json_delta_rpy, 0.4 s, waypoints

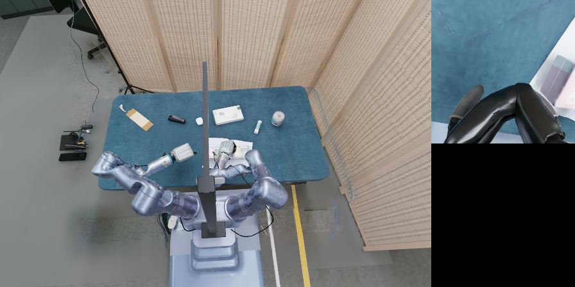R 368 -93 47, -1 0 -100, 100 3 -1, 67, tips -30 90 120, -42 147 132, -40 74 83, -54 74 72, -70 70 65. L 335 143 92, 7 -16 -98, 38 -91 17, 48, tips 19 91 120, 37 137 135, 38 78 89, 45 79 65, 59 73 55. Camera -198 -23 1271, 46 1 -89, -1 -100 -1

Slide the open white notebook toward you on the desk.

{"right": {"position": {"x": 32.8, "y": -1.8, "z": 32.6}, "rotation": {"roll": 0.0, "pitch": -0.7, "yaw": -0.4}, "grip": 0.46}, "left": {"position": {"x": -0.3, "y": -30.2, "z": -7.8}, "rotation": {"roll": -0.3, "pitch": 0.1, "yaw": -0.1}, "grip": 0.45, "thumb": {"thumb_x": 0.0, "thumb_y": -0.1, "thumb_z": 0.1}, "index": {"index_x": 0.0, "index_y": 0.1, "index_z": 0.0}}}
